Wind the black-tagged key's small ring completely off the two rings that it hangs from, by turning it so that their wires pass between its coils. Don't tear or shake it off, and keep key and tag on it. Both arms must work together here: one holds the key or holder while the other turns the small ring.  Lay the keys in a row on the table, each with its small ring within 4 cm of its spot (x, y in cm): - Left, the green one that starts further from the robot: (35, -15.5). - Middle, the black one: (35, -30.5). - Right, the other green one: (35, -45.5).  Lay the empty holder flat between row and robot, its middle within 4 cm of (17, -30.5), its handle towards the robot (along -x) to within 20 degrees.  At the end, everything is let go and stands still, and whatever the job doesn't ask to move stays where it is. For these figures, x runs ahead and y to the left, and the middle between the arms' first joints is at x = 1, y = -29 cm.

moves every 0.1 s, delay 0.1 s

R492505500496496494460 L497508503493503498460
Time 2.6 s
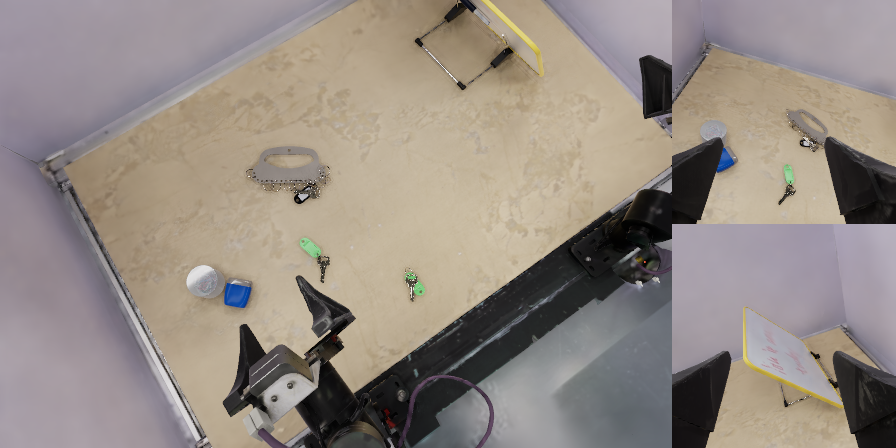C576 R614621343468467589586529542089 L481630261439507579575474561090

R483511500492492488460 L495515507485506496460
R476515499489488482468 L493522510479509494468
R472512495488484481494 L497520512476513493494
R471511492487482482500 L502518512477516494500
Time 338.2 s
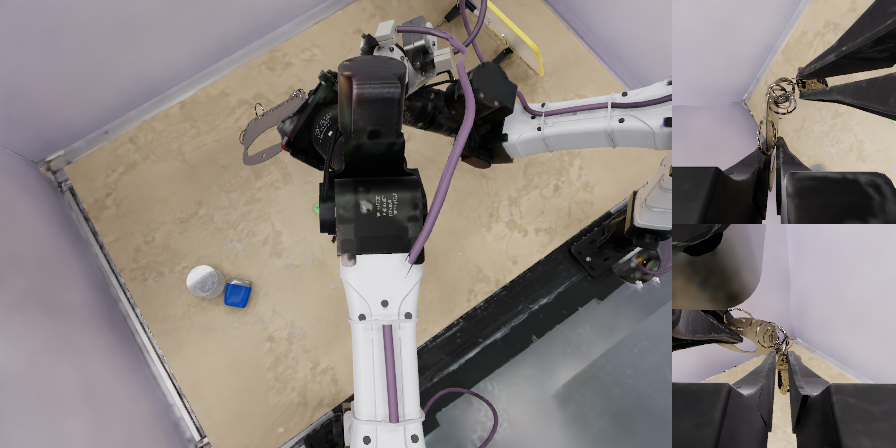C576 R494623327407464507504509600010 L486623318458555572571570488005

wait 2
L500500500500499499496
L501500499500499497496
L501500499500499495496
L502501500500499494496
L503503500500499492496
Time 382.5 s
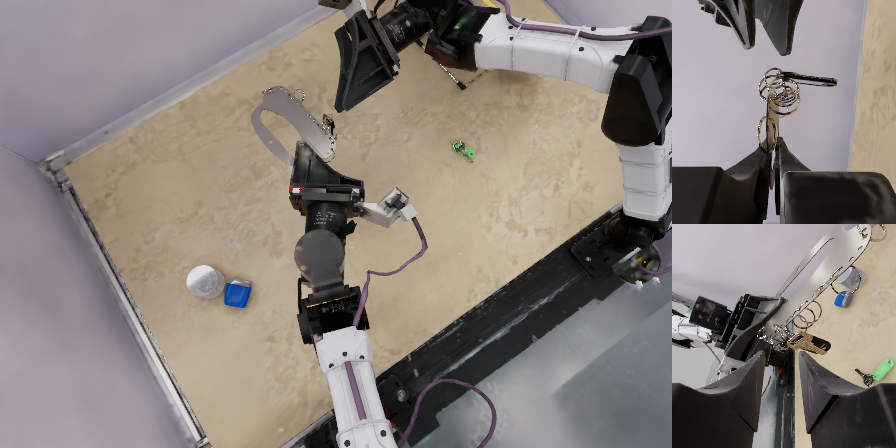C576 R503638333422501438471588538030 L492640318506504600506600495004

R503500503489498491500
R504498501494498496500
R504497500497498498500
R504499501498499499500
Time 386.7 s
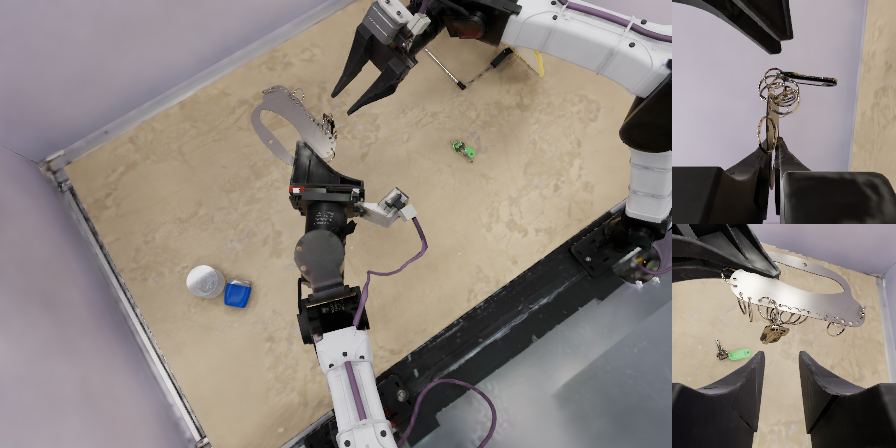C576 R503639333426521436433480572030 L492640318506504600506600496004

R502488490526495517500
R502487491520496513500
R502488492513497509500
R502489493508498505500
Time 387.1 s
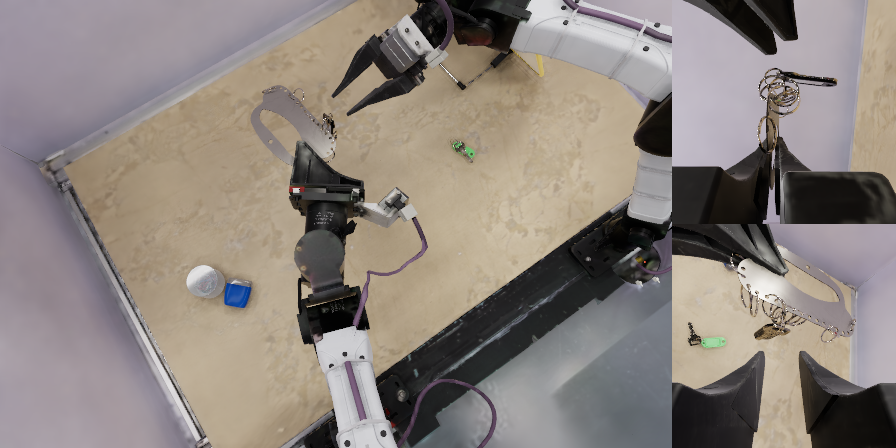C576 R504639332425525439435455561030 L492640318506504600506600496004

R502491493504498503500
R502490492503498502500
R503490492502498502500
R503490492
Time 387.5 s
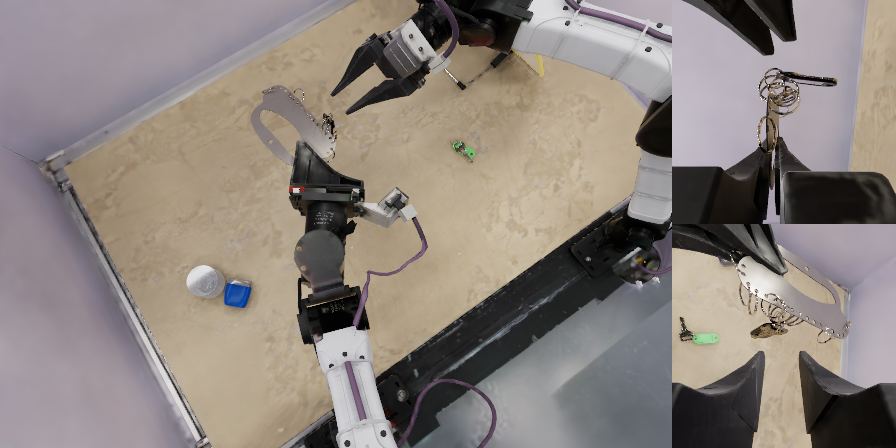C576 R504639332425525439436450559030 L492640318506504600506600496004

R502490494
R502493496
hold
R499502501
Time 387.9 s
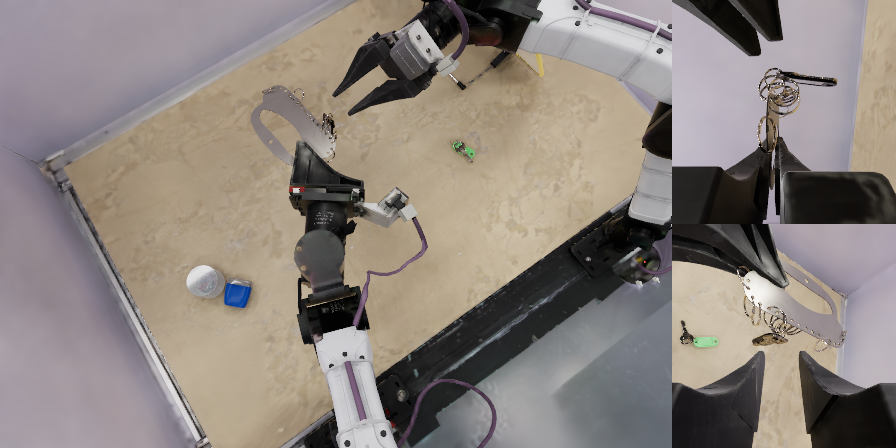C576 R504636331425525439436448557030 L492640318506504600506600496004

R499503501
R499502501
R499502501
R499502501
R499502501
R499502501
R499502501
R499502501
R499502501493501497484
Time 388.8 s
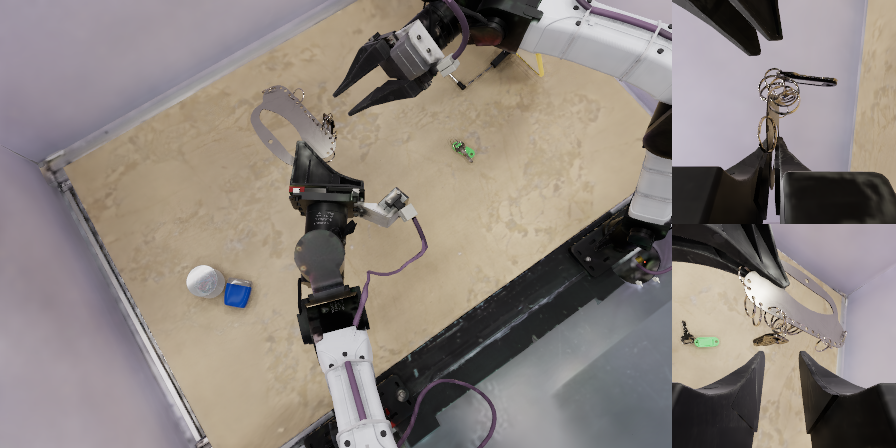C576 R504636330425525439436448557030 L492640318506504600506600496004

R499502501487503494484
R499502501481504492489
R499503501477504491500
R500504500474503490500
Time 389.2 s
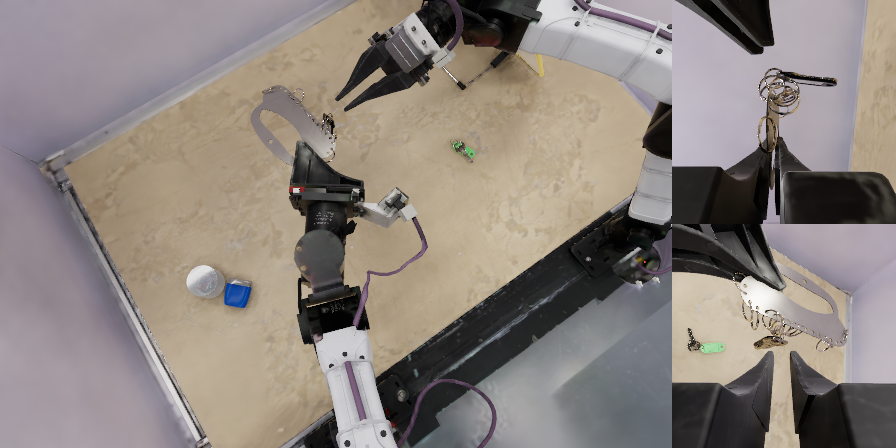C576 R504635330424523439436454562014 L492640318506504600506600496004

R501501500474503490500
R501499501475503491500
R501500503476504491500
R500500503477504492500
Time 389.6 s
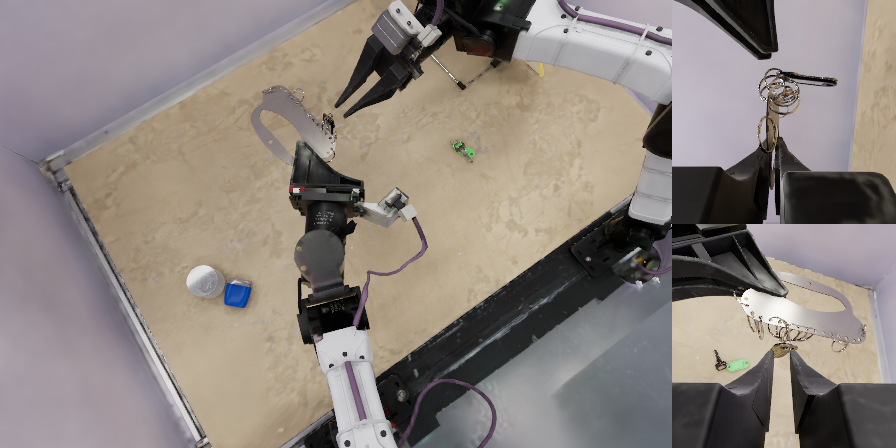C576 R504636329424516437435478573014 L492640318506504600506600496004

R500499503478504492500
R498498502483503495500
R497498501487502496500
R498499502492501498500
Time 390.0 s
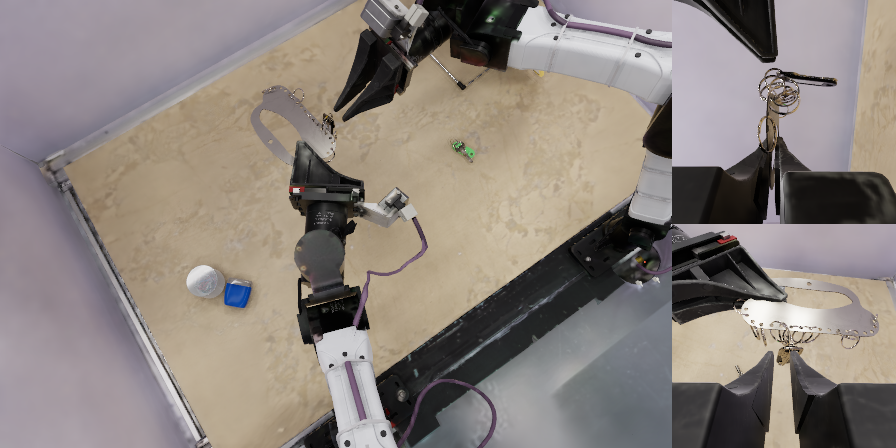C576 R503636328422511438437495578014 L492640318506504600506600496004

R499502502494500498500
R499506503496500498500
R499507503497500498500
R499508503
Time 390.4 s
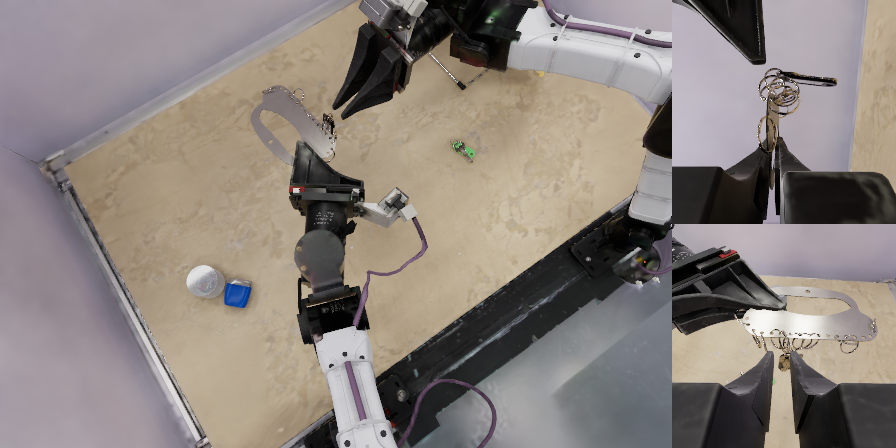C576 R503634328422508438438500578014 L492640318506504600506600496004

R499508503
R499508503
R500508503
R500506503
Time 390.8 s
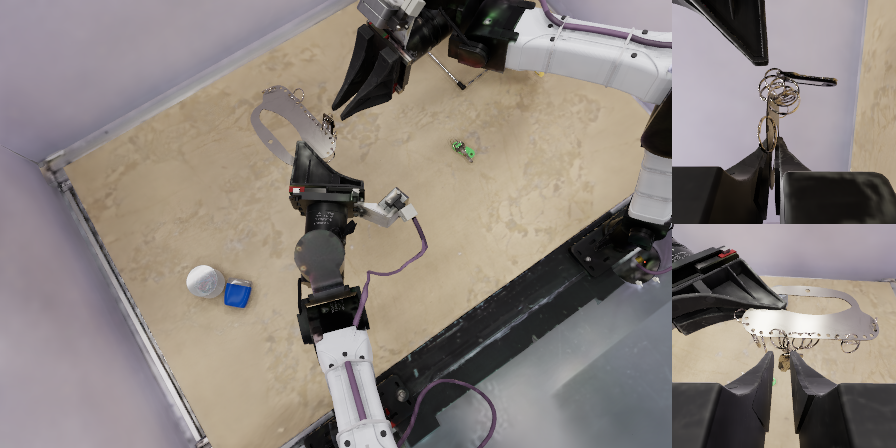C576 R502635328422508438438501578014 L492640318506504600506600496004

R501503502
R501501502
R501501502
hold
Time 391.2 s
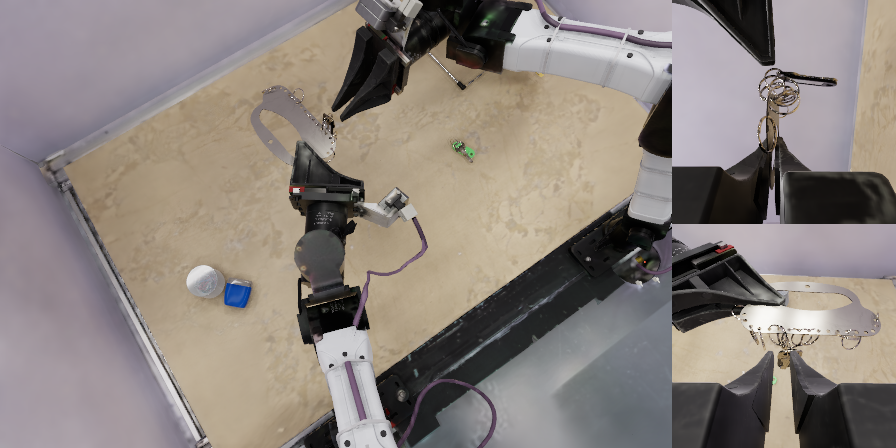C576 R502636328422508438438502578014 L492640318506504600506600496004

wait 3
R498500499
R497500499
R495501499
R494501499
R492501499
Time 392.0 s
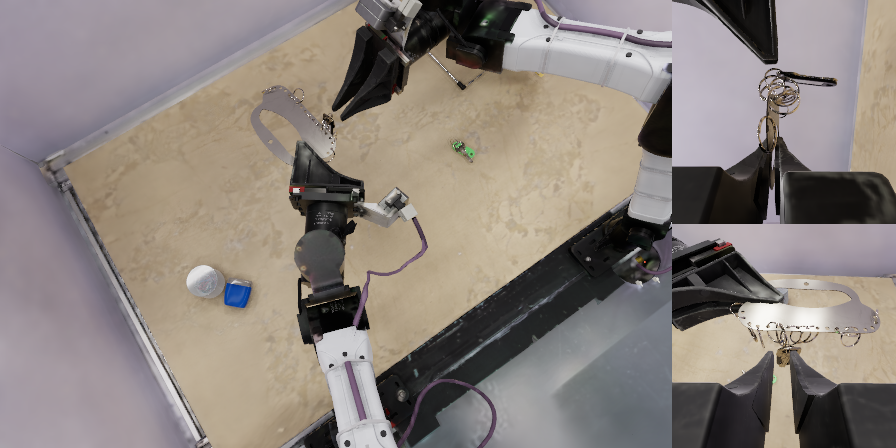C576 R502637329422508438438503578014 L492640318506504600506600496004

R491498498
R492494498
R494491499502500503500
R495488499502500503500
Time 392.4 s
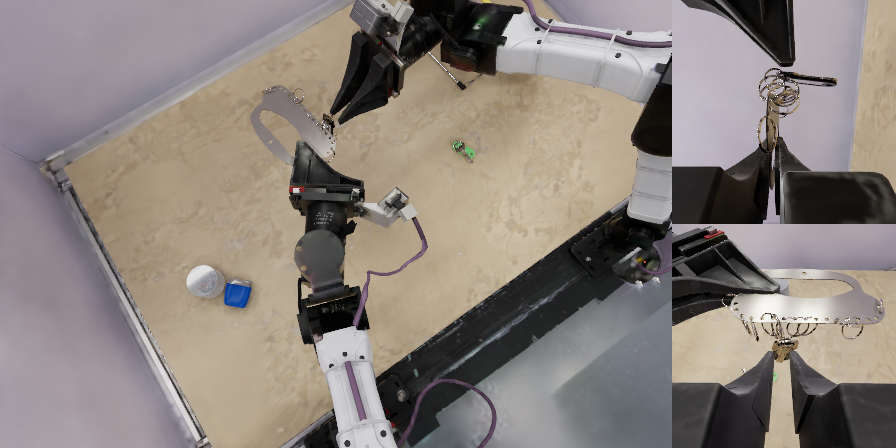C576 R501640329422509438438505578014 L492640318506504600506600496004

R495487499502500504500
R495487499502500504500
R495489499502500503500
R497493498
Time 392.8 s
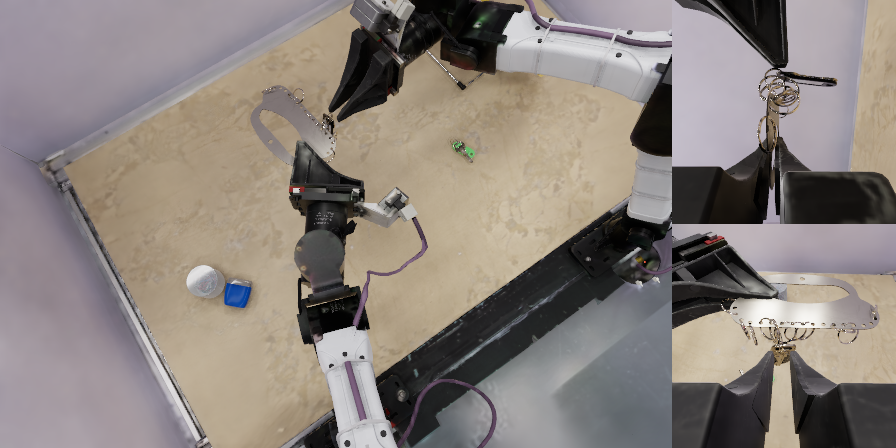C576 R501638330422508438438503578014 L492640318506504600506600496004

R498498498
R499502497
R499503498
R499503499
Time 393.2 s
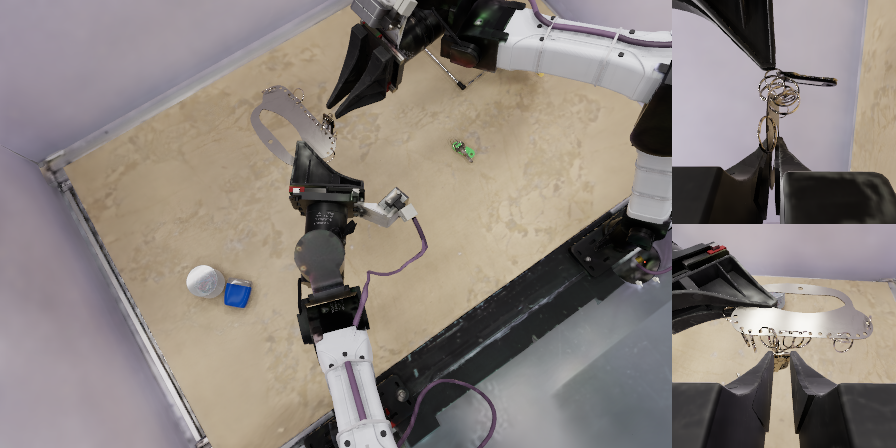C576 R500636330422507438438501578014 L492640318506504600506600496004

R500503500
R500503501
R500502500
hold
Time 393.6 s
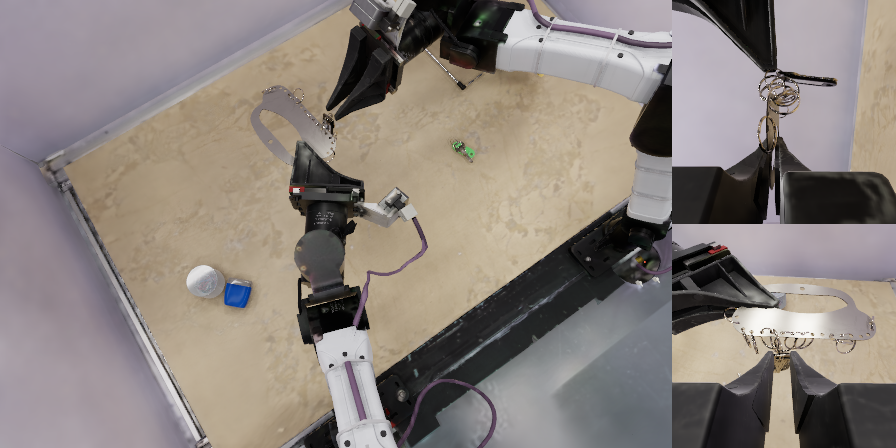C576 R500636329422507437437501578014 L492640318506504600506600496004

hold
hold
hold
hold
